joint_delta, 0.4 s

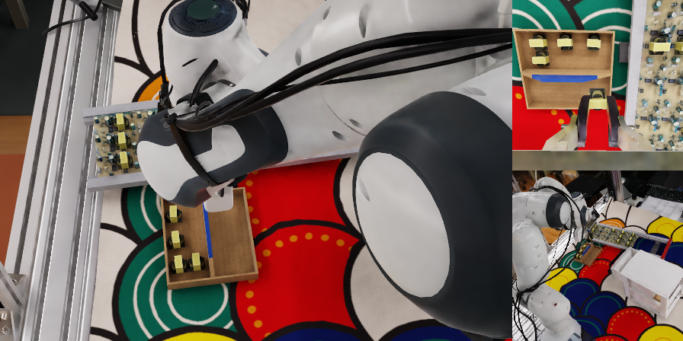R joints 5 18 21 -130 -14 148 -17, 488 241 104, 3 1 -100, 99 14 3, 17. Camera -7 207 892, 54 -3 -84, -2 -100 2

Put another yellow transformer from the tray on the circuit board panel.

R477545479566486498457494
